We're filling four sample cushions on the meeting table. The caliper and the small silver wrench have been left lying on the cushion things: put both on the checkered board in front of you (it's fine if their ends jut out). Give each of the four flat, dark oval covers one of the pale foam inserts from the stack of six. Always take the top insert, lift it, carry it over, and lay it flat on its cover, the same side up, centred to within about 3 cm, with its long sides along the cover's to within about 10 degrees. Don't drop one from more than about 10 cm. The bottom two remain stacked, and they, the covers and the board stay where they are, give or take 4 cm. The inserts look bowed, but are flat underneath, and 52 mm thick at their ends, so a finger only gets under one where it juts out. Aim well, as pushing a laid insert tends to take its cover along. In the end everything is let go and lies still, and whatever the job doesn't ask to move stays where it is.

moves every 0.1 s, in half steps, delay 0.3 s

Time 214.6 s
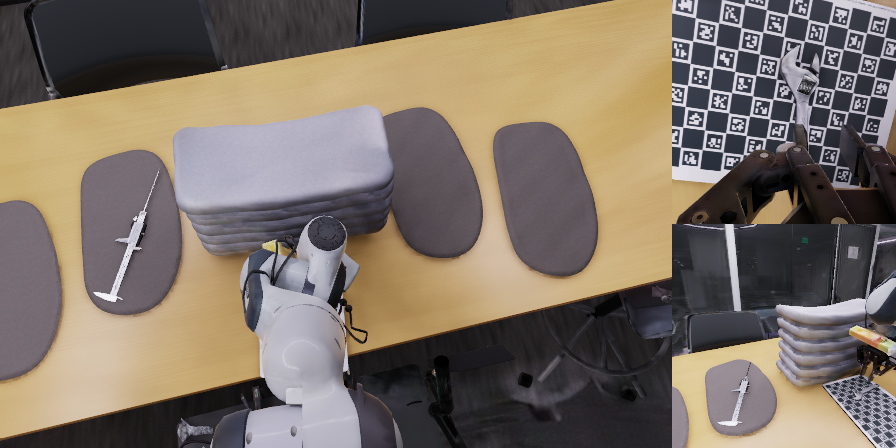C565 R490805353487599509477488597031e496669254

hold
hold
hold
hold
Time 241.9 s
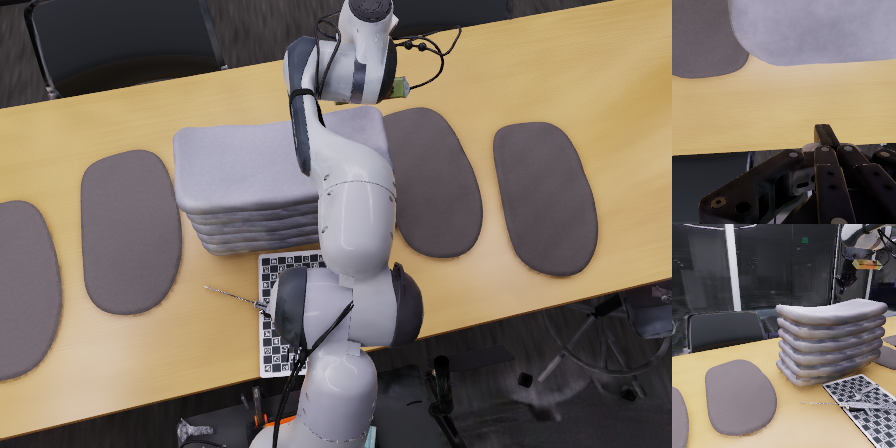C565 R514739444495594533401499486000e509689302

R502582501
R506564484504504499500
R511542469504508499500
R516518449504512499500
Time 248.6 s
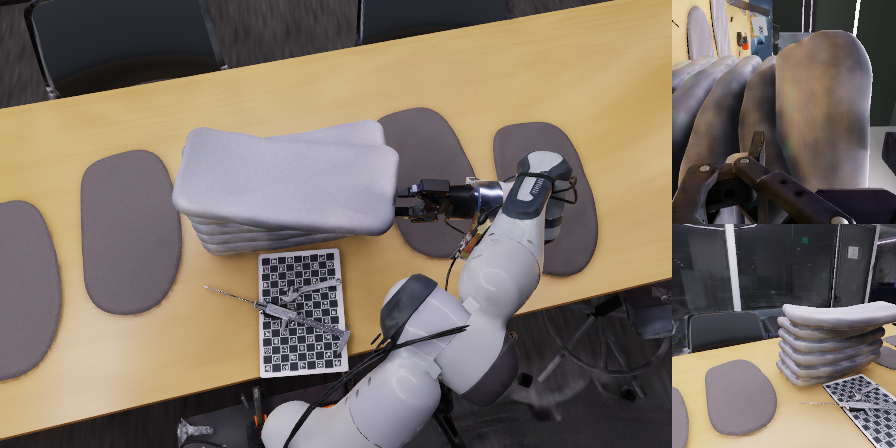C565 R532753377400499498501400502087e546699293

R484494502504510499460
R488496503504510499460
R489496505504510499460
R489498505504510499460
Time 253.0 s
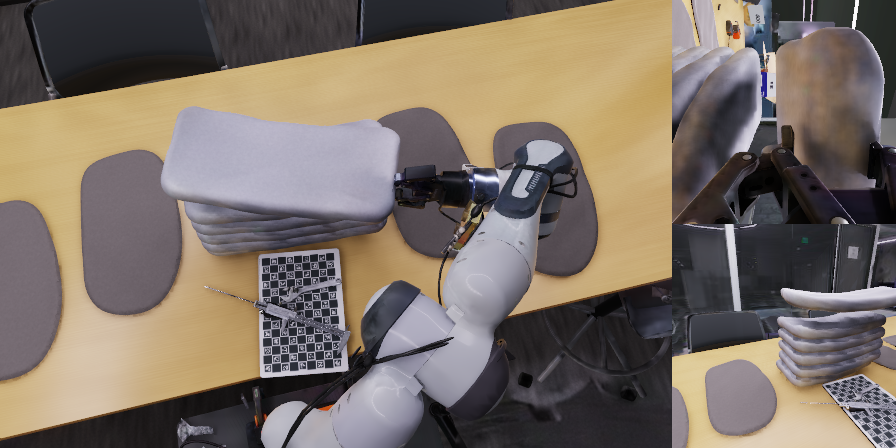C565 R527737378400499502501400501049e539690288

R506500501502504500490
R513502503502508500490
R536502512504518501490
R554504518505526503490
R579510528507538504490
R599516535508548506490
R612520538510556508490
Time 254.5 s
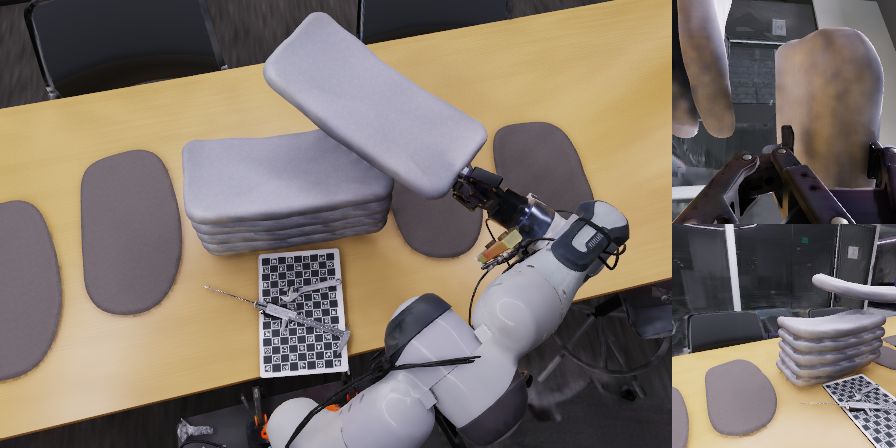C565 R565739390419483556511402486049e546691281

R560568500499560506490
R543580491492554500490
R527590485484550496490
R504608474472540488490
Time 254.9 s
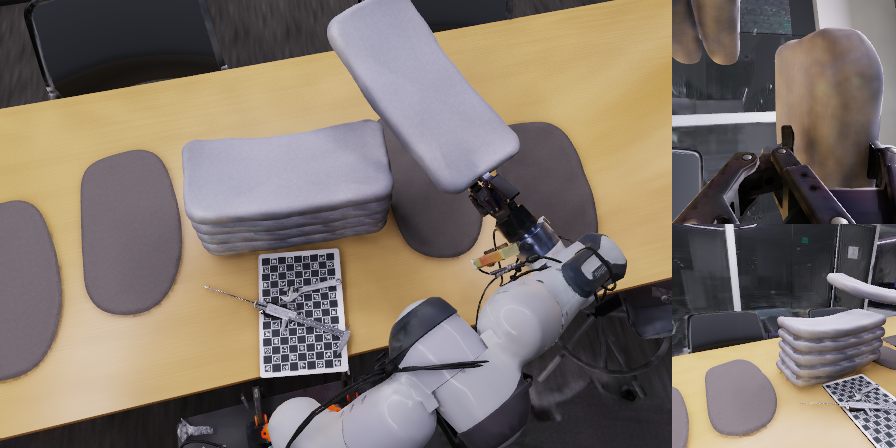C565 R578747393440475576514403479049e547691280

R485618465463534482490
R465632457455528478490
R451638452450522473490
R449632453453516475490
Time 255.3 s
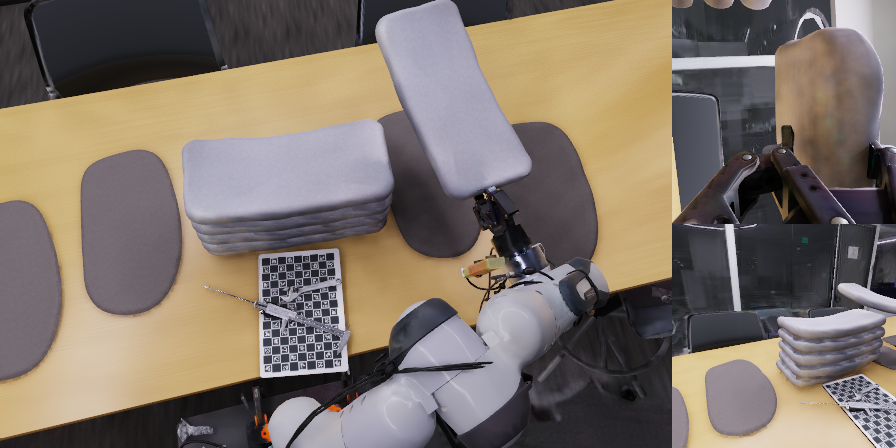C565 R583762392457482589511402485049e545690279

R452624456459512477490
R464604463473508482490
R476590469482506486490
R486574477489504488490
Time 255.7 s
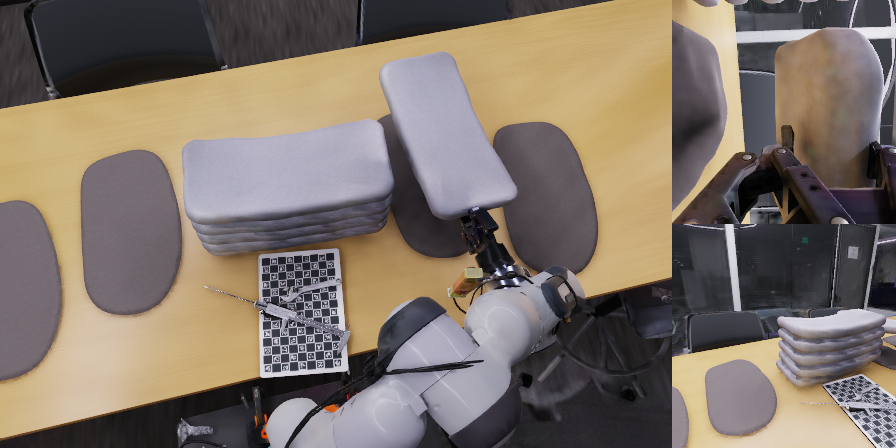C565 R579783389465505593503400506049e542688280

R491566482493502489490
R494554485495500489490
R493542489495500489490
R496528493495500489490
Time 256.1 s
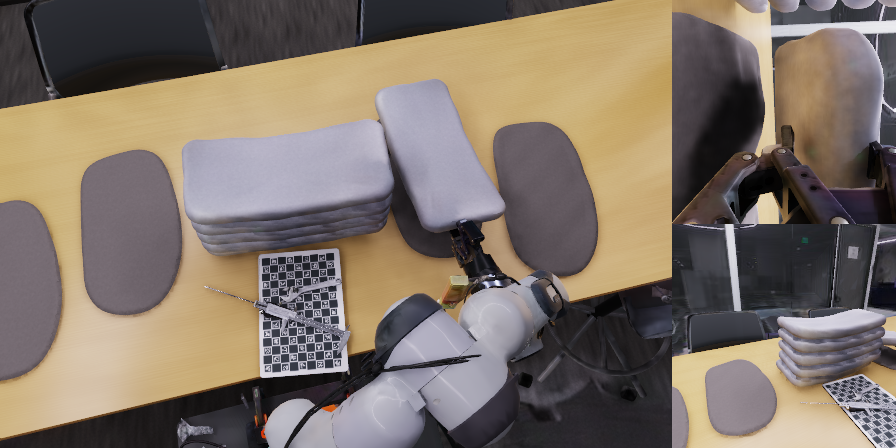C565 R576793386467510594502401512049e542688281

R497516495495500489490
R497512495497500488490
R497510495495498489490
R496512493496498491490
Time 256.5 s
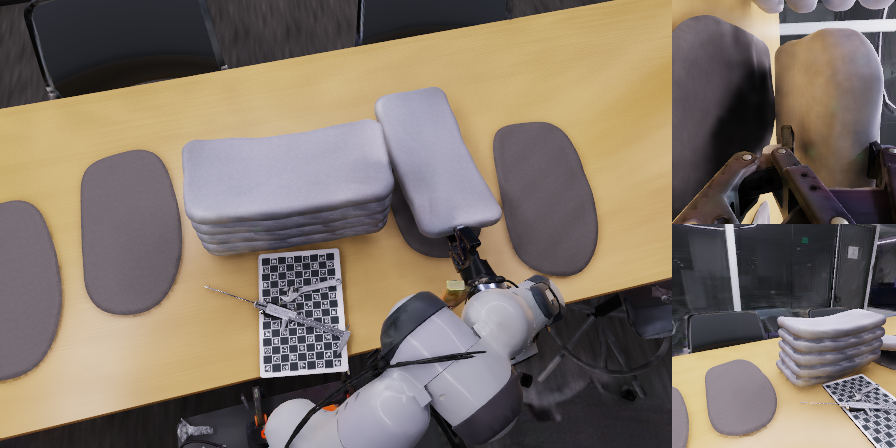C565 R576797386467511594502401512049e544690282

R496512493496498491490
R496510493496498491490
R495508495496500493490
R495504495
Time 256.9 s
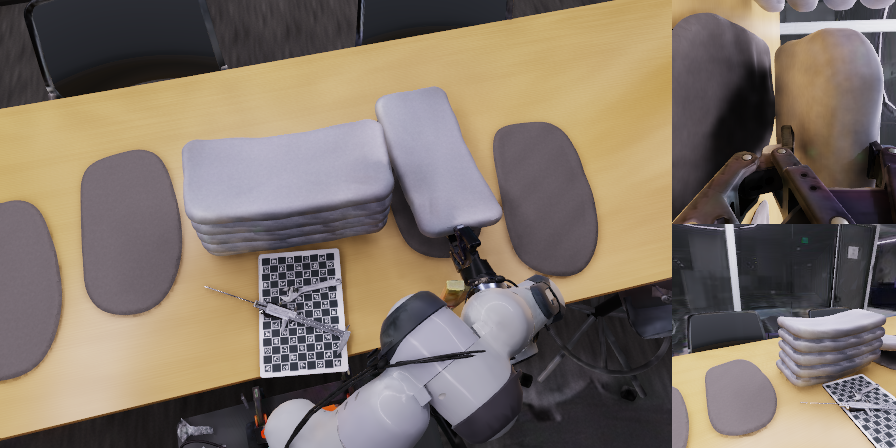C565 R576797386467512594500401512049e544690283

R497500495
R497496495
R499494494
R497494495
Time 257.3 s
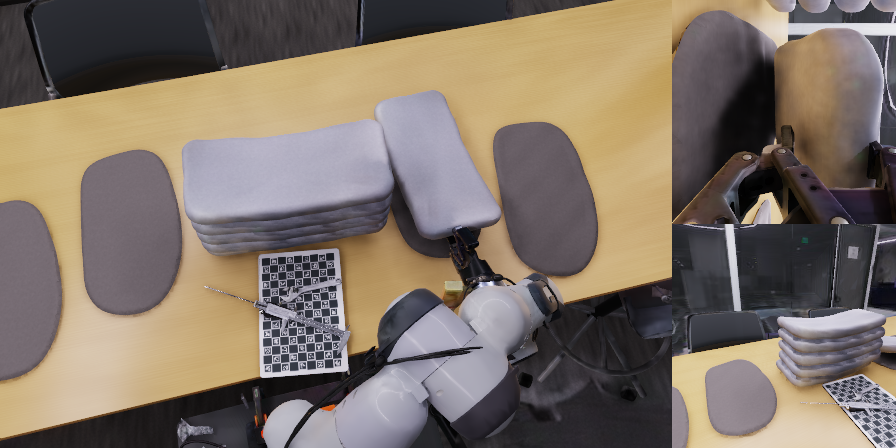C565 R576799386467514593497401514049e543690283

R497494495
R497496497
R500496498
hold
hold
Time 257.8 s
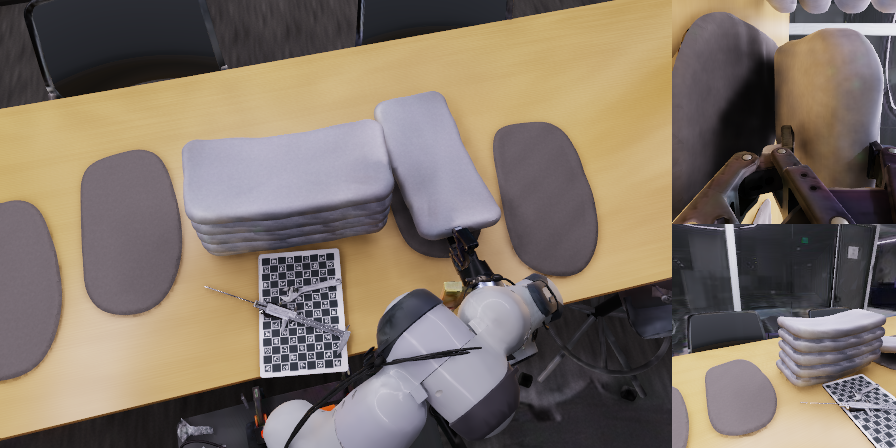C565 R575798385468514593497401514049e543690283

hold
hold
hold
R502502501500500502538
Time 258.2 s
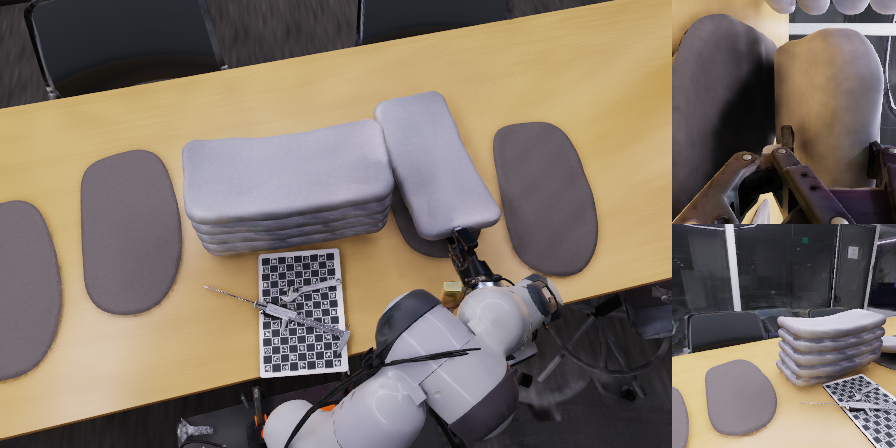C565 R575798385468515594496401514049e542689283

R502502501500500502538
R502502501500500502538
R502502501500500502531
R502502501500500502522
R502502501500500502513
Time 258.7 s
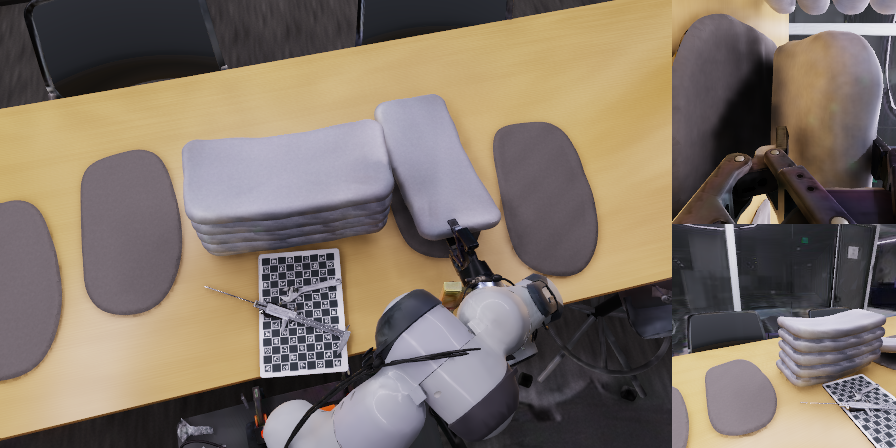C565 R575798385468515594496401514065e542689283

hold
hold
hold
hold
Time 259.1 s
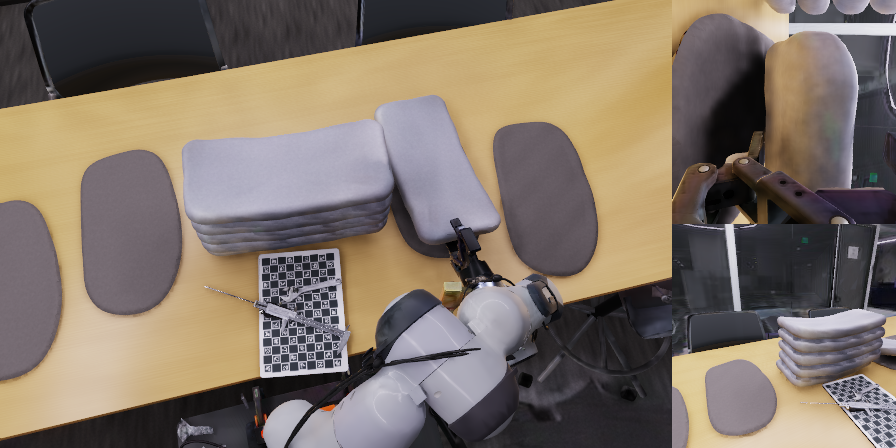C565 R575798385468515594497401514087e542689283

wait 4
R499504504496498499500
R499508504491498498500
R498518509478498493500
R495532512467498490500
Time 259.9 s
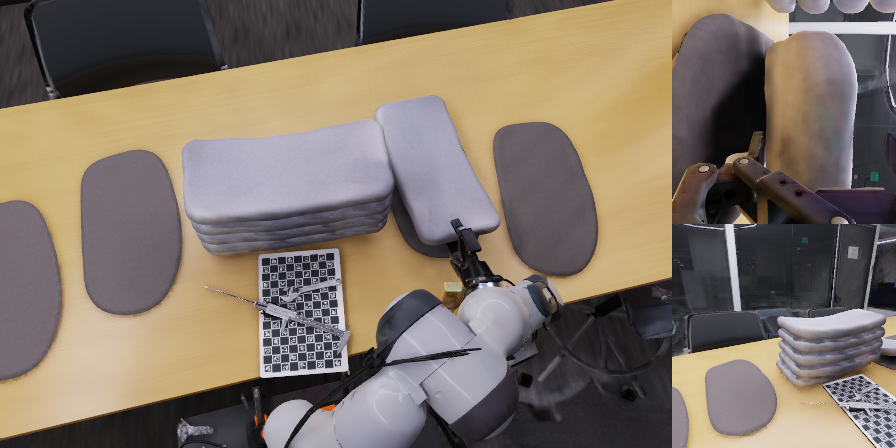C565 R576798385468514594497401514087e542689283

R489538515455498486500
R485536516449496486500
R486530510449496486500
R489524505449496486500
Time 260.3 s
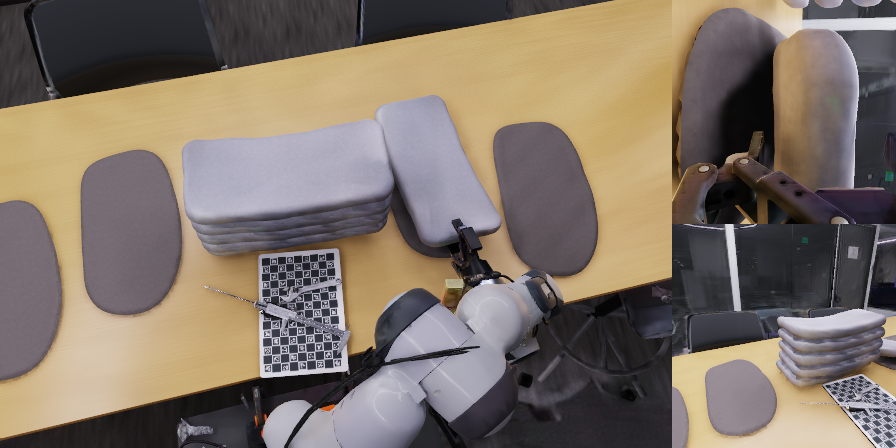C565 R577803386469525592496403525087e541689284

R499516478460498487500
R505510453470498489500
R515502426481500490500
R519498403488500493500
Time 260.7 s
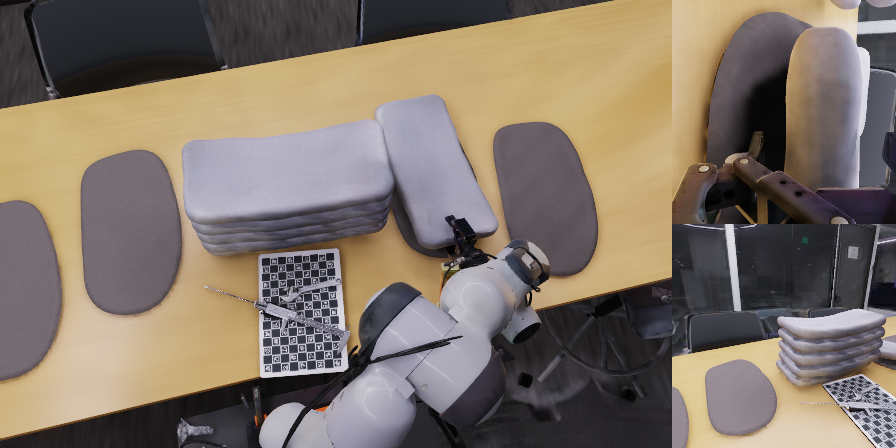C565 R575808388469547583491412546087e537687286

R514468406490500494500
R504434417495498495500
R494416442
R486412458
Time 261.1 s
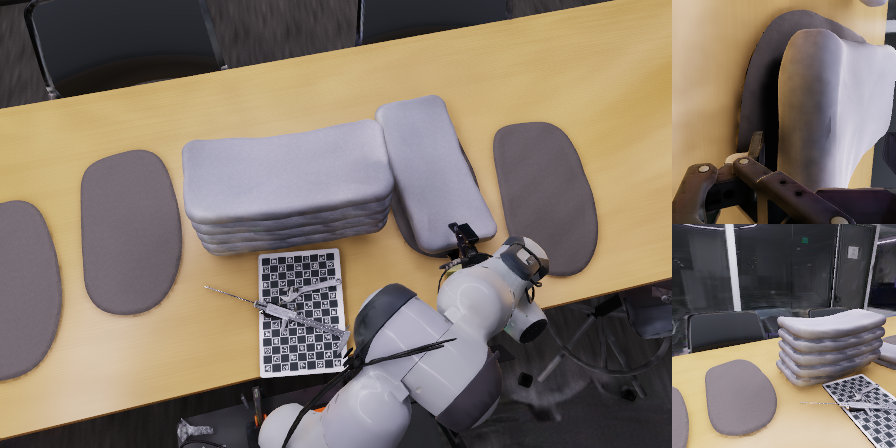C565 R579810380471553580490415552087e534685283

R480436468
R477462473
R479484474
R482494478
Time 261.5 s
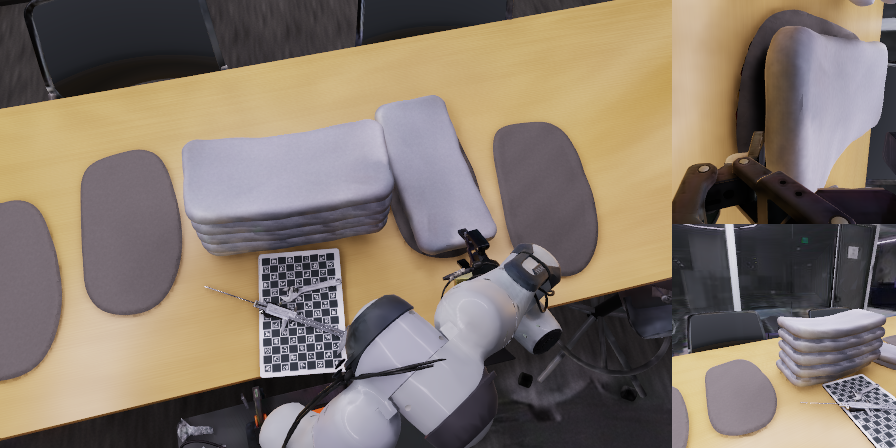C565 R581800375471553580489415552087e531681278

R485496479
R488494484
R491490490
R493492496
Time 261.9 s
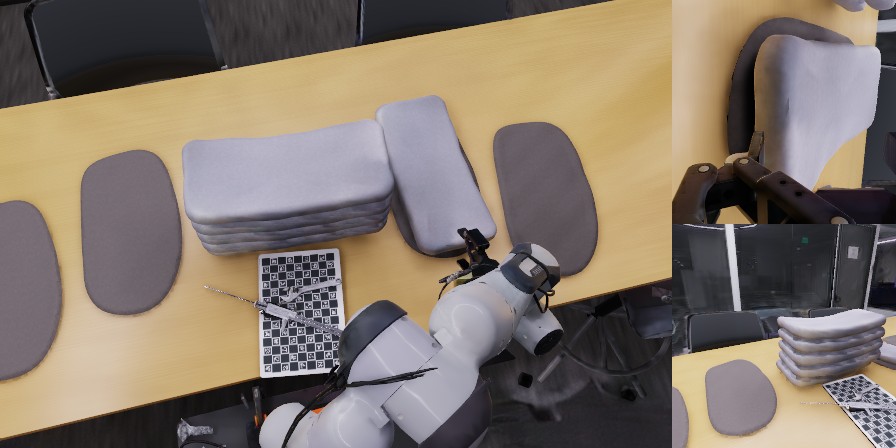C565 R580799373471554579488416553087e529679276

R496494501
hold
R500504502
R502506501
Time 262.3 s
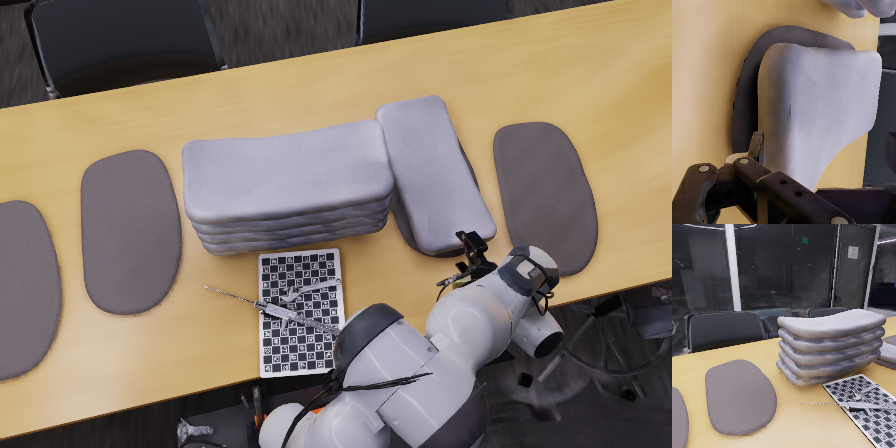C565 R578797372471554579488416553087e527678275

R504506501
R504504501
R505504503
R505504503
R503504503
R503504503
R503504503
R503504503
R503504503
R503504503
R505502503
R505502503
R505500503
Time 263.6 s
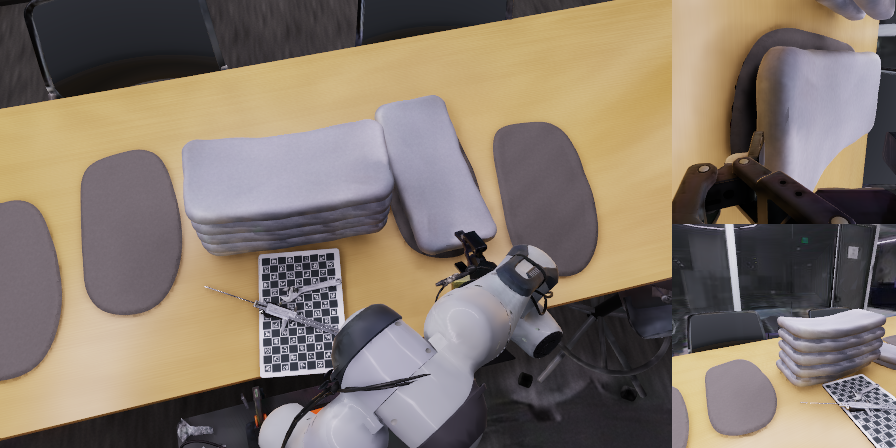C565 R578797372470554579488416553087e527678275

hold
hold
hold
hold
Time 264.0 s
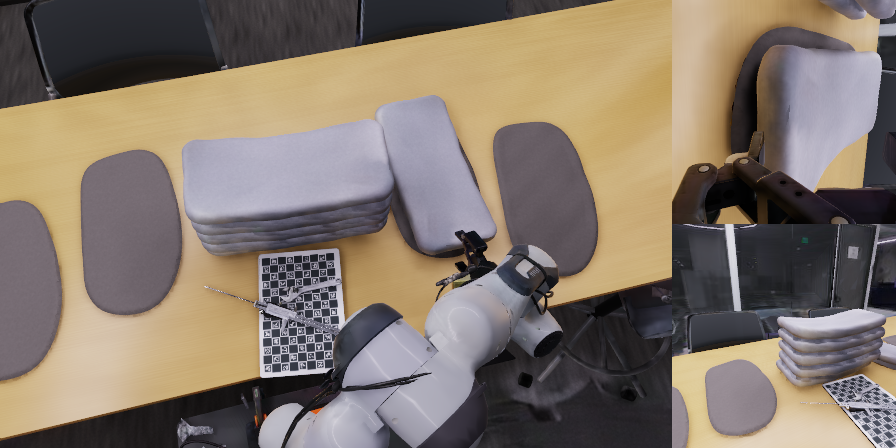C565 R579797372470554579488416553087e527678275

hold
R495492503498496499460
R491482506497492497460
R480454517492482492460
R470426528489474488460
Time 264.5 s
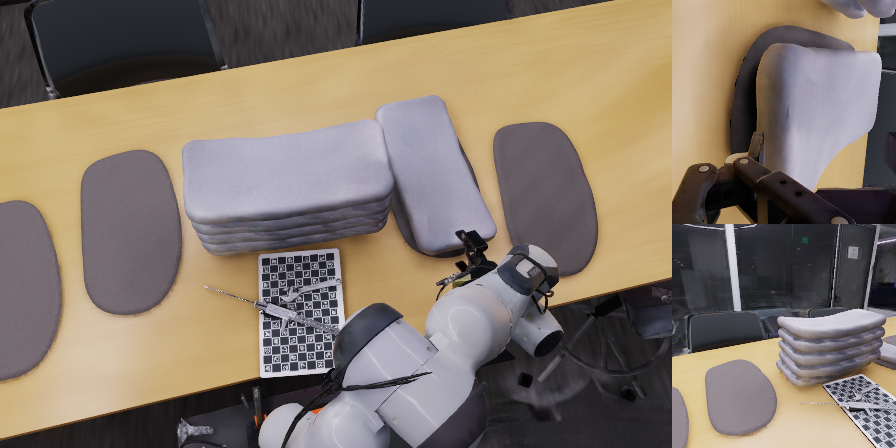C565 R579797372470554579487416553084e527678275

R455386542486460483460
R443354551483450480460
R428338561482446476460
R421334565483444473464
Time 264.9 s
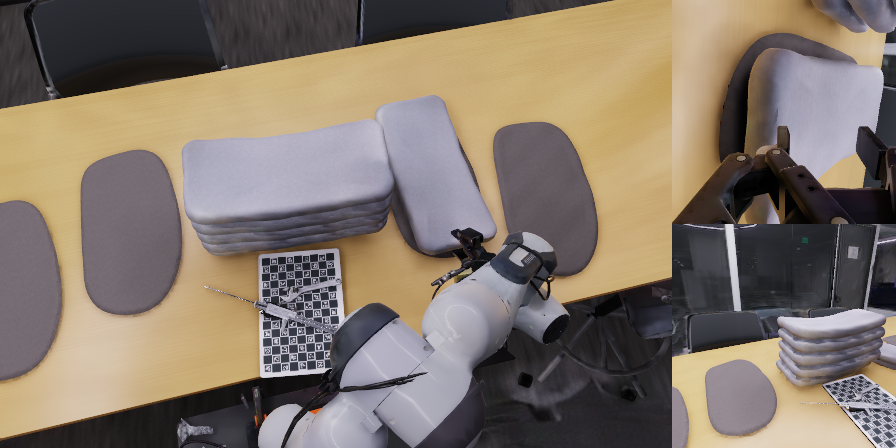C565 R576792376464560571476420555045e525677274

R413348573487446470474
R410362578488446468483
R406378585489450466493
R403390592493452465500
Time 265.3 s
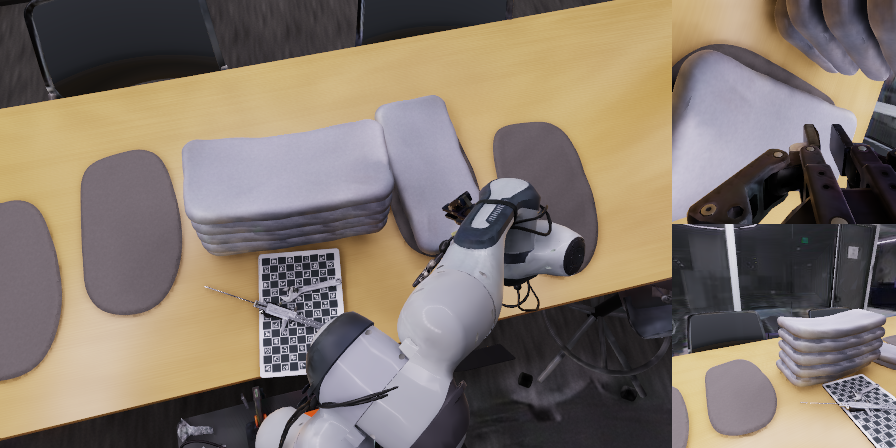C565 R566768387456572554449431551007e519674272

R403396598495452462500
R404402602497452462500
R407422607494454460500
R410444613494454460500
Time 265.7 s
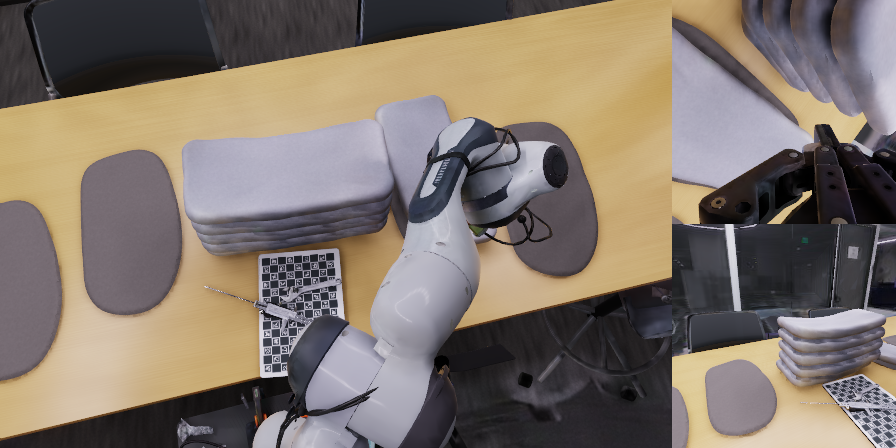C565 R552749401460582542424445536000e514674274

R412482618494456458500
R413510622492456459500
R415546624491458457500
R417568625491460457500
